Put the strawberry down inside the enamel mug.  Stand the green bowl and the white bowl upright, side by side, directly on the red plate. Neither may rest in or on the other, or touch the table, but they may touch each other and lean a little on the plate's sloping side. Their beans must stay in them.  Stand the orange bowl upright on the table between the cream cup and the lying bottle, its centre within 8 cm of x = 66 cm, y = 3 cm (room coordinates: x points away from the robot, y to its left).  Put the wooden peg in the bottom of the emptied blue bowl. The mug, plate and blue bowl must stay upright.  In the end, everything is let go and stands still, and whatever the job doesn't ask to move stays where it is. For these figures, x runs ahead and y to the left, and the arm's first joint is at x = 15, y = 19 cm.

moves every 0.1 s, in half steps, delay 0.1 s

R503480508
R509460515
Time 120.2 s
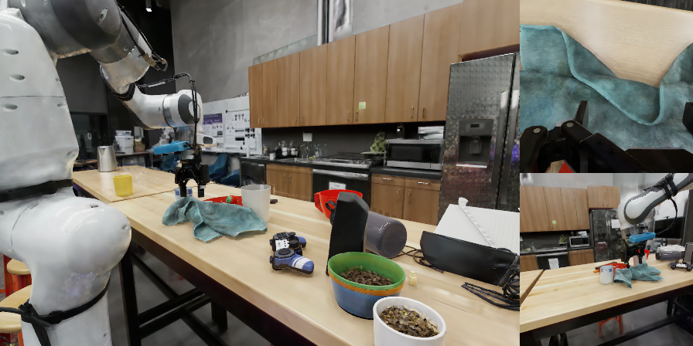C508 R442555459499598482421510560088e421455357

R530438555506496501468
R550426588509492500468
R573434621511488500471
R589452639511486500480
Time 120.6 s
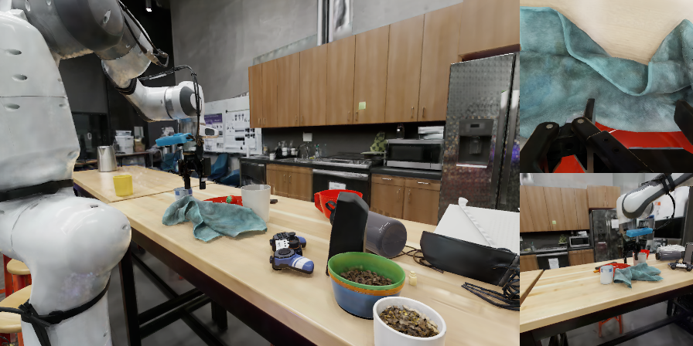C508 R445547467500599488420507560072e422455360

R596474651510484502489
R598490656510484502500
R592504651509484504500
R585512642510484502500
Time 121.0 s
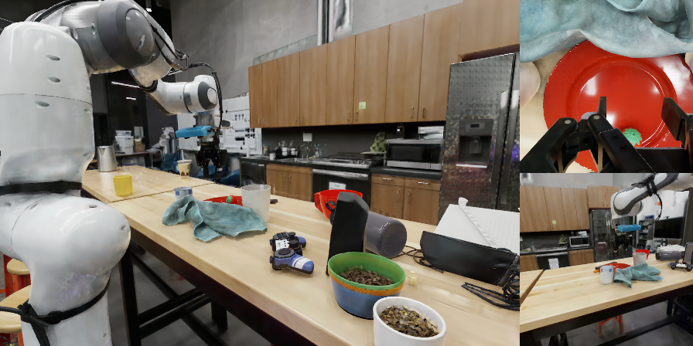C508 R457541487501600496417503556056e429459372

R570524617505488502500
R558534596504490500500
R541534565500494500500
R529530542
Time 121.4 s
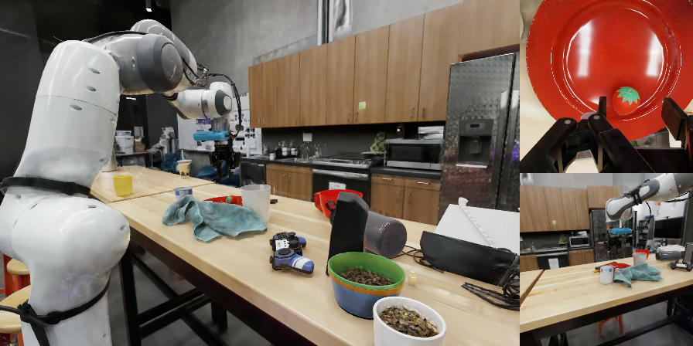C508 R465545502499600500415499553056e437466385

R520516524
R513504515501494498500
R511498509502494496500
R508496506502494496500
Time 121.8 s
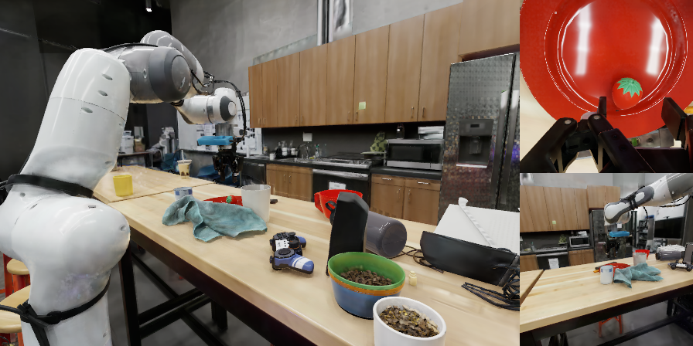C508 R467549506498600500415499552056e439470390

R509496504502496496500
R509498504
R507498503
R505498502
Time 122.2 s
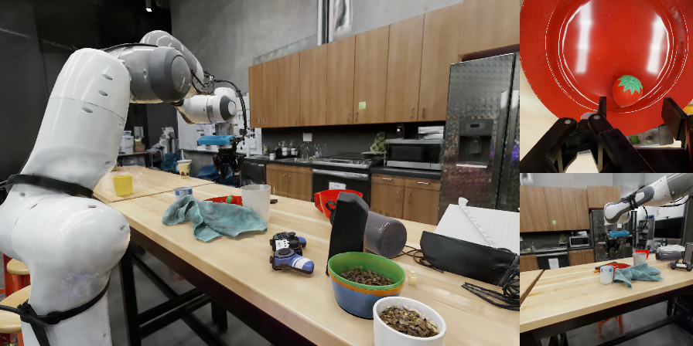C508 R468548506499600500414499551056e439470390

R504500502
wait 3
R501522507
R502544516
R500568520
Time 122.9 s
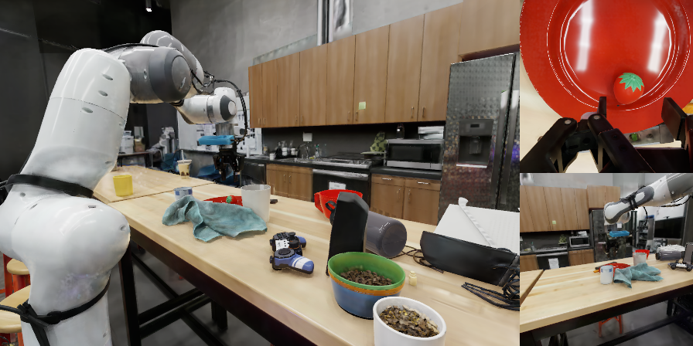C508 R468549507500600501414500551056e439470390

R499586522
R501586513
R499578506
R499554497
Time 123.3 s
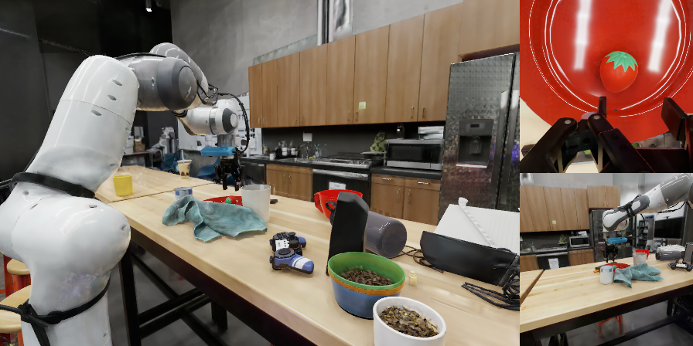C508 R468560511500600501413499550056e441473394

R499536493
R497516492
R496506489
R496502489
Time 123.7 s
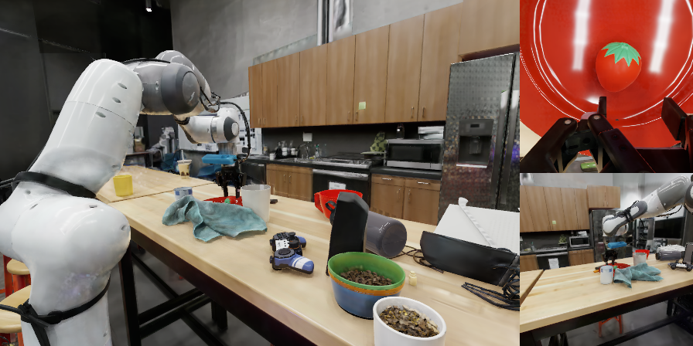C508 R469566511499600500413499550056e442475396

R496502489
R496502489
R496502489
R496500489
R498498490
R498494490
